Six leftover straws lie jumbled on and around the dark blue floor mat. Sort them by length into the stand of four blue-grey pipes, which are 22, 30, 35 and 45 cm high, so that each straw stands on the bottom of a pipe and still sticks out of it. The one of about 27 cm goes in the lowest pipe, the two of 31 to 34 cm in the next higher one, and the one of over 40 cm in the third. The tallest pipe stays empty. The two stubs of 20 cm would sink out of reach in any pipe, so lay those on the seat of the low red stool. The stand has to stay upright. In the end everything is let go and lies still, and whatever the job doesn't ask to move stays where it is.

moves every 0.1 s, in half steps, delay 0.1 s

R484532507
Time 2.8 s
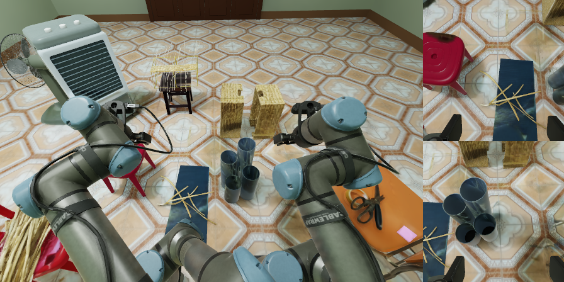C550 R573640370502588548600499498087 L429638371500588548600500501088

R469564514498496500500
R445608524494484500500
R436628528492472501500
R426644529486452499500
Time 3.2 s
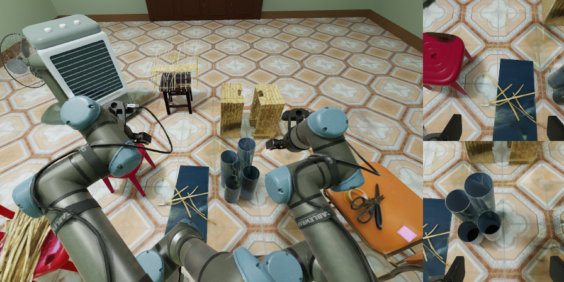C550 R565655373498589545600499506087 L429638371500588548600500501088

R426644527484440497500
R425644525482430493500
R425646525482430493500
R426644527481428491494
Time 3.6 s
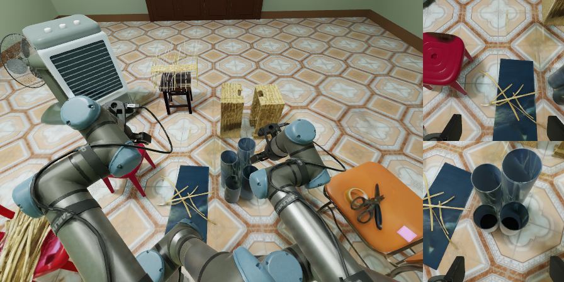C550 R552681378485594532589499545087 L429638371500588548600500501088

R426644527483428489494
R428644527485428487489
R428646527487428485494
R428644529487428483489
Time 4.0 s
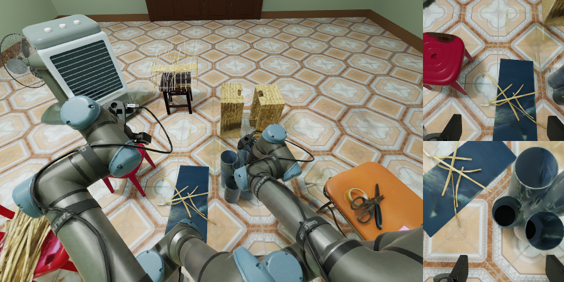C550 R539708383482597514561499580077 L429638371500588548600500501088

R426642531491428483494
R428642535493428482488
R430642537495428482494
R430642537497428480489
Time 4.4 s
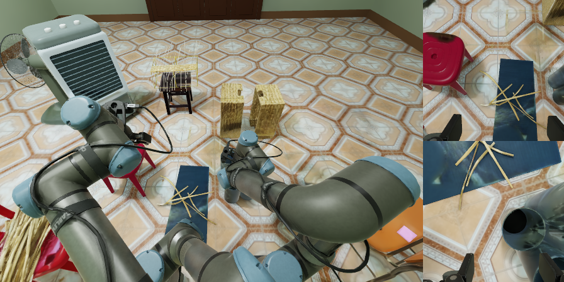C550 R526734389489599502519500598065 L429638371500588548600500501088

R430642537499430482494
R430642537501442486491
R432642538501452490500
R432642538502472494495
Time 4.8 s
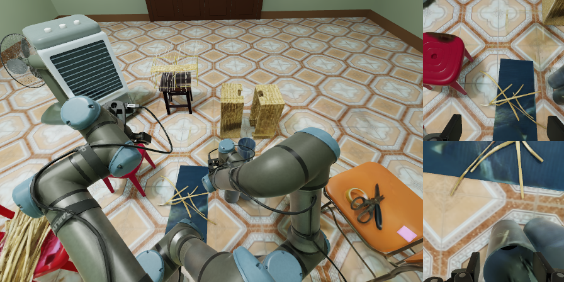C550 R513759396499600500481500598055 L429638371500588548600500501088

R430642541500482498500
R430642541
R430644541
R434644538
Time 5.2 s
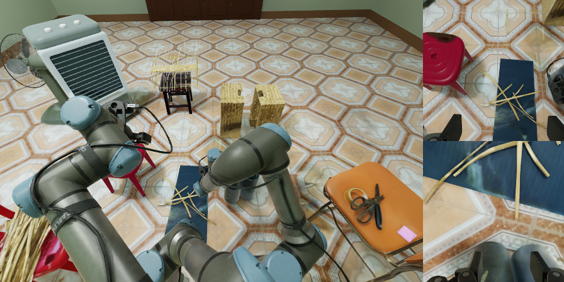C550 R501785403500600500473500596054 L429638371500588548600500501088

R434644538
R448618529
R459596521
R481548509
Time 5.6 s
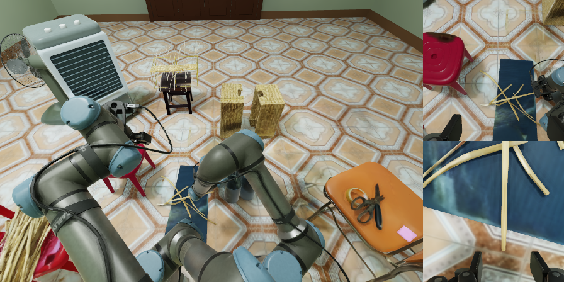C550 R491808409500600500473500596054 L429638371500588548600500501088

R490522505
hold
hold
R500534498
R502568496
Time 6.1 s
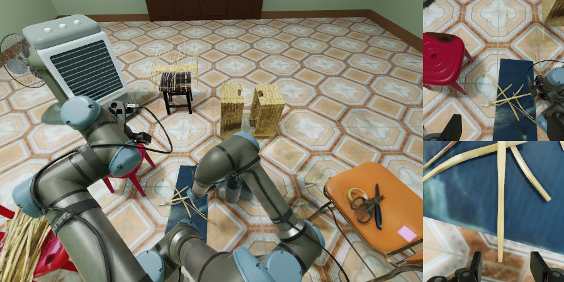C550 R490811410500600500473500596054 L429638371500588548600500501088

R502582494
R502572496
R500554498
R500548500
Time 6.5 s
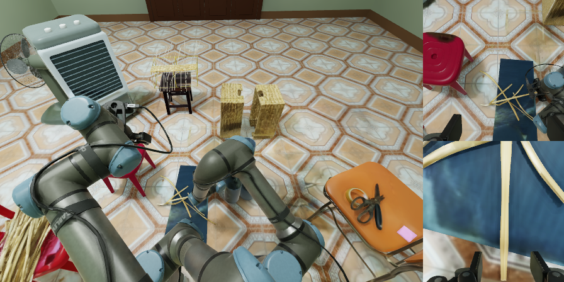C550 R491825409500600500473500596054 L429638371500588548600500501088

R500526500500500500460
R500514500500500500460
R500502500500500500460
R500502500500500500462
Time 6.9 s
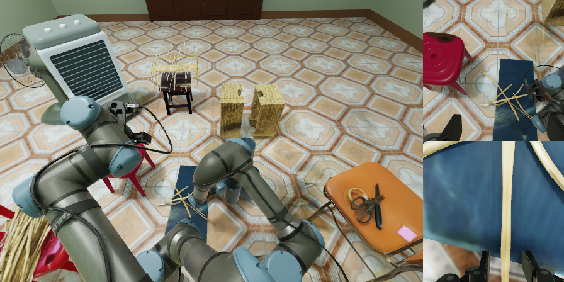C550 R491828409500600500473500596023 L429638371500588548600500501088

R500502500500500500477
R500502500500500500486
hold
hold
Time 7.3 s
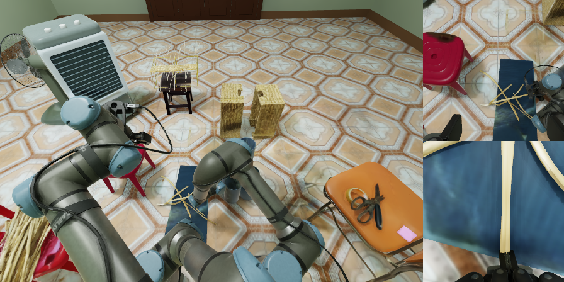C550 R491828409500600500473500596003 L429638371500588548600500501088

R502468500
R502438500
R510386499
R514360501
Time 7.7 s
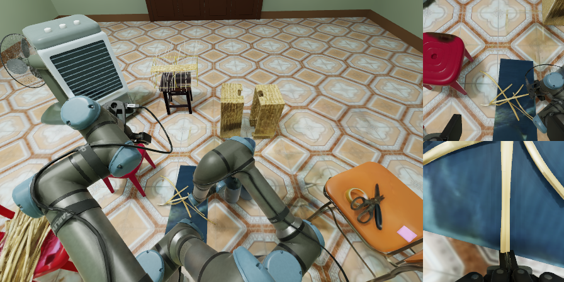C550 R491819409500600500474500596003 L429638371500588548600500501088

R522340503
R524340504
R532342504500486500497
R536342504500472500497
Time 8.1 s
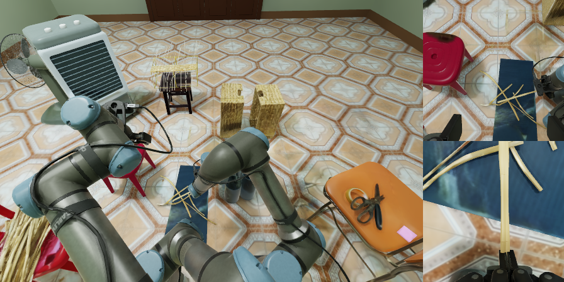C550 R495790410500600500472500596003 L429638371500588548600500501088

R540346505500450500497
R542346505500438500497
R548346505500428500497
R552346505500428500497
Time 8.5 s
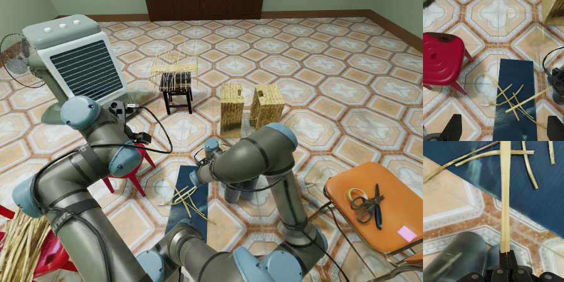C550 R503763411500600500440500580003 L429638371500588548600500501088

R557348506500428500497
R559350506500428500497
R561350506502426500497
R565350508502426500497
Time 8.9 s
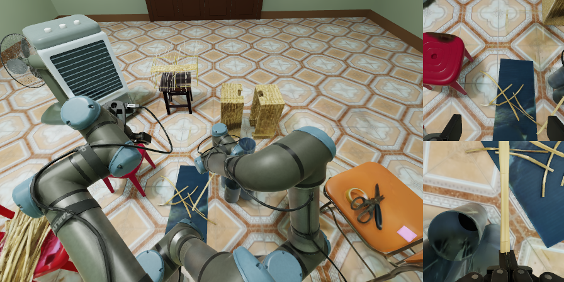C550 R513736412500600499411500545003 L429638371500588548600500501088

R567352506502426500497
R571352507500428500497
R570360505514432499497
R571366507528438500497
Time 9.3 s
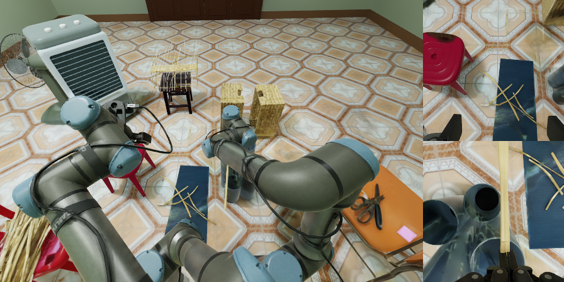C550 R525709413500600501400500501003 L429638371500588548600500501088

R563388506555454507497
R557404506569468512497
R552416503579482517497
R552414505579490517497
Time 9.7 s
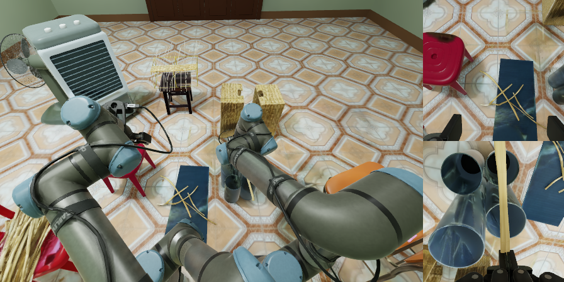C550 R535690414490592539403499476003 L429638371500588548600500501088

R554414503579496519497
R556414502580498521497
R560418498580500521497
R562420496580500521497
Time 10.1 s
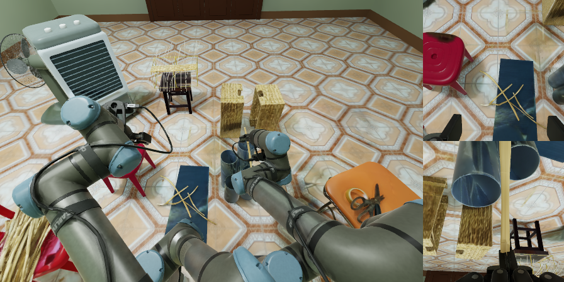C550 R545674415479559578403499474003 L429638371500588548600500501088

R563428488578500521497
R567432484578500521497
R556470468565500518497
R543504459555500514497
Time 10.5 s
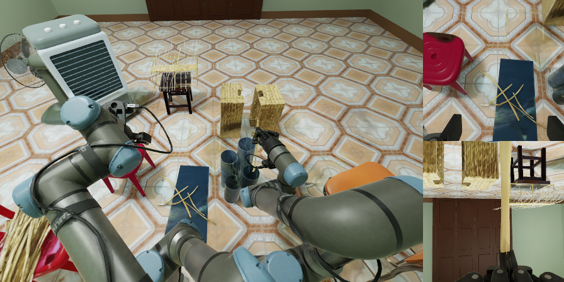C550 R557662413474512596403499474003 L429638371500588548600500501088

R529538458533500508497
R524548466520500505497
R513534481506500502497
R505516492
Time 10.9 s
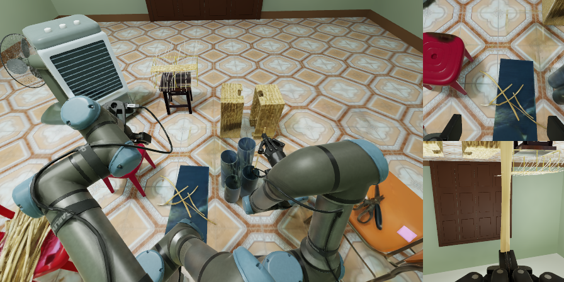C550 R561669406474495596403500474003 L429638371500588548600500501088

hold
hold
hold
hold
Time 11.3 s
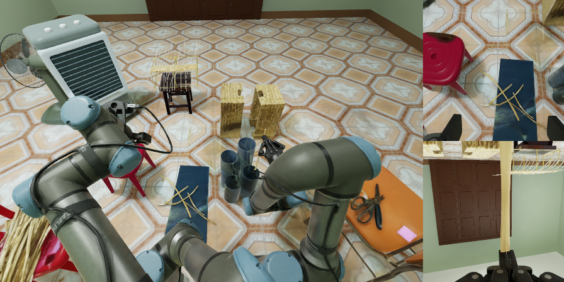C550 R561669406474495596404499474003 L429638371500588548600500501088

hold
hold
hold
hold
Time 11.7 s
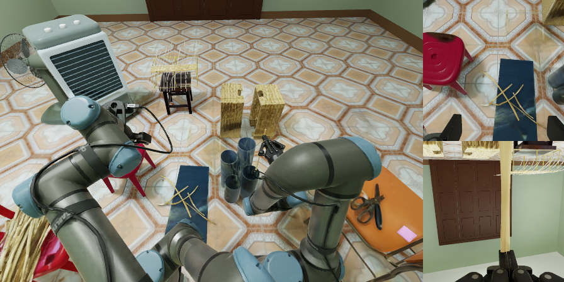C550 R561669406474495596403499474003 L429638371500588548600500501088

hold
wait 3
R493516516
R486530531502500500497
R486562527506500500497
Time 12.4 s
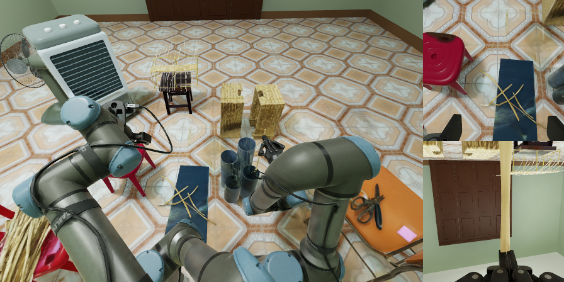C550 R560672408474495596403499474003 L429638371500588548600500501088

R493584510508500499497
R500610496
R502616494504500500497
R503628488
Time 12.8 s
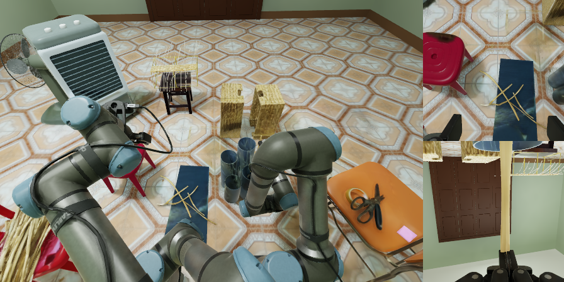C550 R559689409474492596404500474003 L429638371500588548600500501088

R505636484
R505642478
R504642476
R503642478
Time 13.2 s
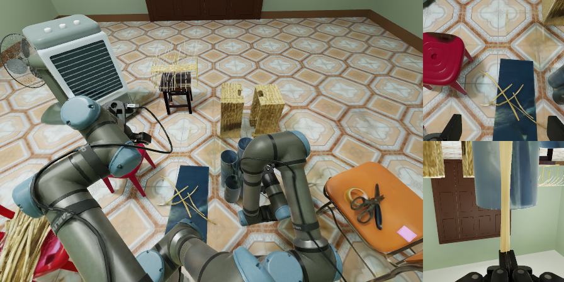C550 R560714405474491596404500474003 L429638371500588548600500501088

R501642480
R499628488
R499612492
R500580498
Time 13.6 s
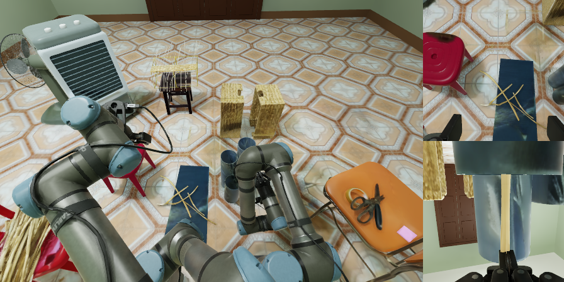C550 R561737403474491596404500474003 L429638371500588548600500501088

R500560498
R500542500
R500538500
R500526500502500500516
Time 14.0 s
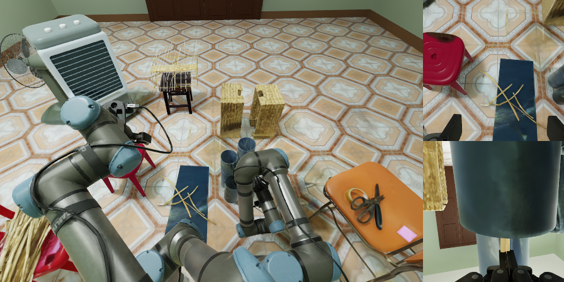C550 R561746403474491596404500474003 L429638371500588548600500501088

R500516500502500500516
R500506500502500500516
R500502500500500500506
hold
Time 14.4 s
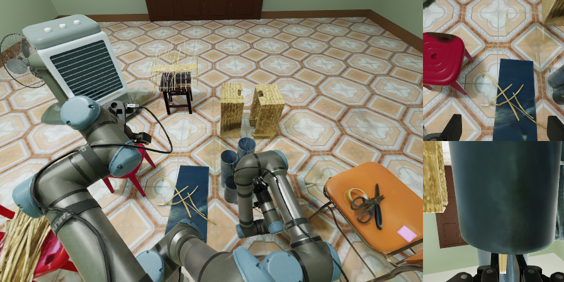C550 R561748403474490596404500474019 L429638371500588548600500501088

hold
hold
hold
hold
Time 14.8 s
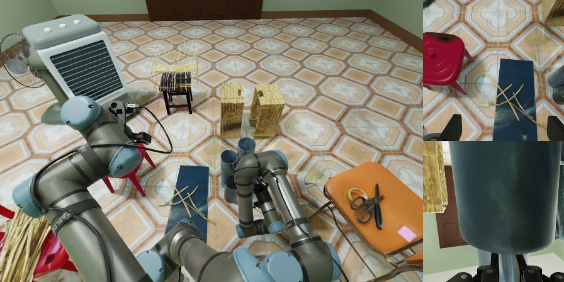C550 R561748403474490596404500474019 L429638371500588548600500501088

hold
hold
hold
hold
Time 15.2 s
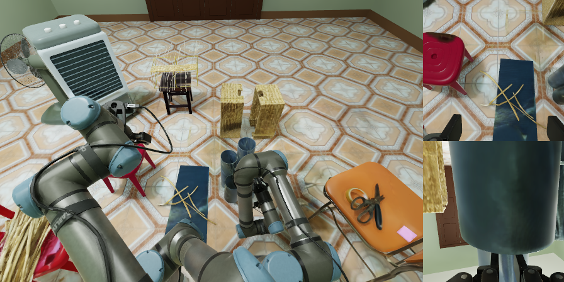C550 R561748403474490596404500474019 L429638371500588548600500501088

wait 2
R503486478
R505472458
R488432473
R468402504498500500500
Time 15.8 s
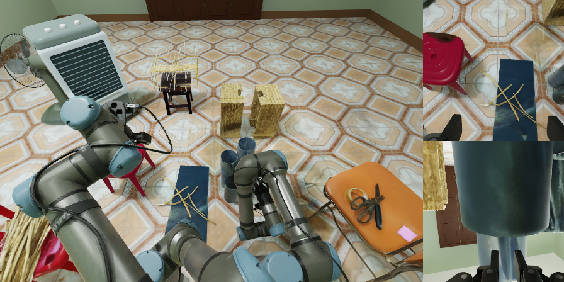C550 R561744398474491596403500474019 L429638371500588548600500501088

R447372542492496499500 L505534508
R441368556486492499500 L507568516
R438366570480488497500 L514618525496500500500
R436368570474486498500 L516638529492500501500
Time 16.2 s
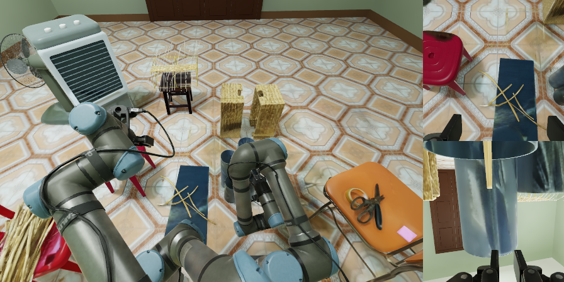C550 R551721407470499595405499470019 L430648373499588548600500501088

R438368570468484494500 L522658529486498499500
R438366570466482494500 L524658527484496499500
R442364570465480492505 L526658526482492499495
R442362568465482492505 L526658526482490499495
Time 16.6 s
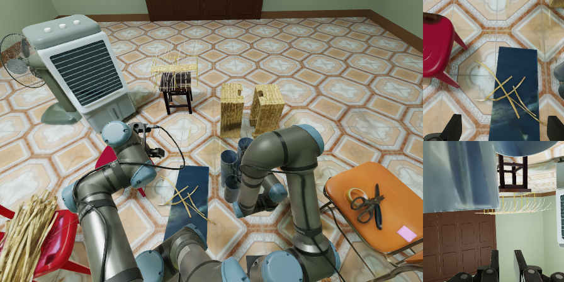C550 R540698420460521589408495460019 L434677378499592539600500503087

R446358566465482490517 L528656524482486499486
R448358563465482490513 L527658522482484499491
R457352553465482488528 L529658522480482497479
R465348544467482486517 L529658520480482497488
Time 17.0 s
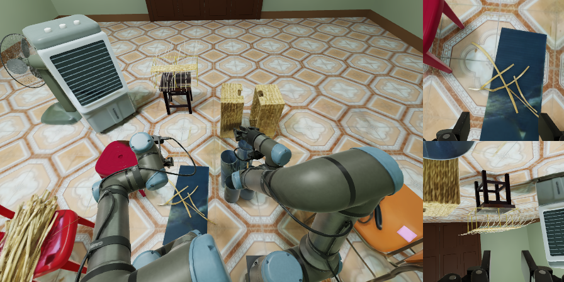C550 R530673431453543577413491452037 L439705383496596528599500513073

R489358511471484486528 L531656520480482495476
R509376485473484488516 L531658520482482497488
R548416433473486488526 L531658520482482495477
R570442403471484486515 L531658518482482495488
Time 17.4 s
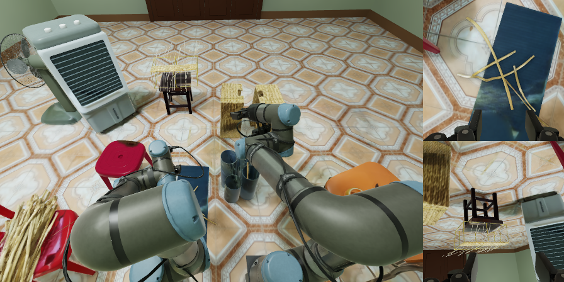C550 R531651430450560562417488445065 L444734386496599516597500524049

R590480374469484484521 L531656518482482495480
R592492370469484482510 L531656520482482495491
R596506368469486482509 L531656520484482495487
R596508368471488480500 L531656520486482495500
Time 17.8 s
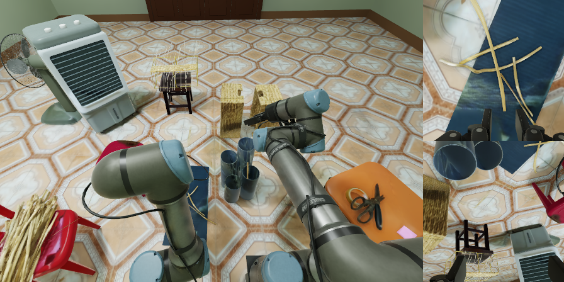C550 R548649406452577543422485440086 L450762390498600504594500535028

R594506368473494482500 L533656518492482497495
R594502366477498483500 L535656518494484496500
R588480370481500489500 L533656518498486498500
R584462374487500491500 L533654520500490500500
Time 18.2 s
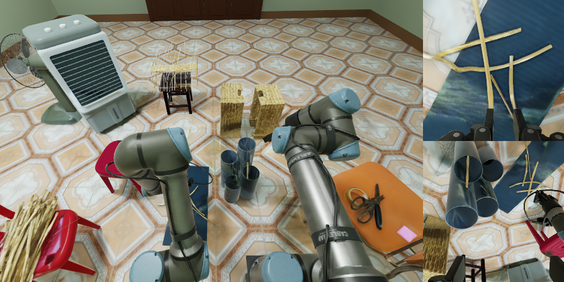C550 R565650382460587529422483440087 L456790393500600500589500545024

R560442408494500494500 L525628514
R540436437 L519600509
R514456475 L508550503
R505478488 L504522502
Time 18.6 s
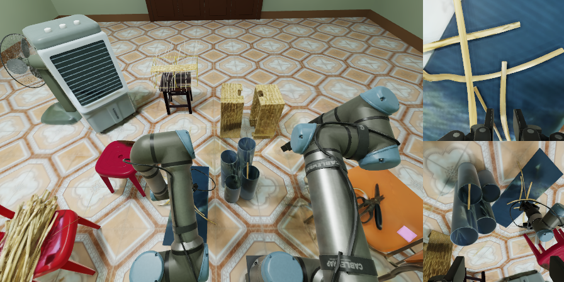C550 R573640369462589526421484441087 L460810395500600500588500547024

L500502500
hold
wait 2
L502532498500500500510
L502566498500500500510
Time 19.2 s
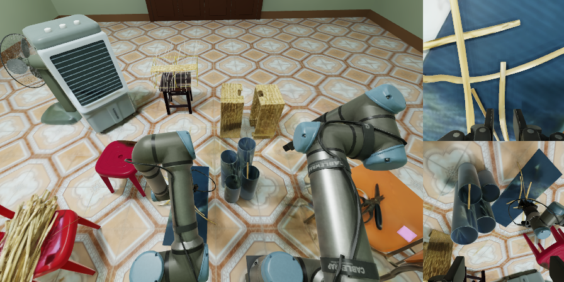C550 R573640368462589526421484441087 L460811395500600500588500547024

L502580498500500500510
L500570498
L500552498
L500544498
